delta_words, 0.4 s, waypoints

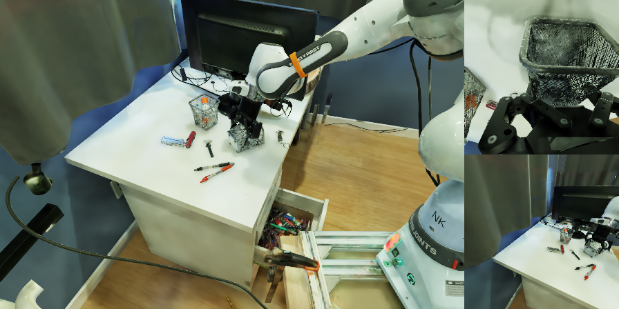R 17 668 774, -29 93 -21, 58 0 -82, 88. Camera 712, -1 69 72, 100 1 0

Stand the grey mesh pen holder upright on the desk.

R left 2 up 8 near 7 tipnear 1 ccw 1 tipleft 1 open 1
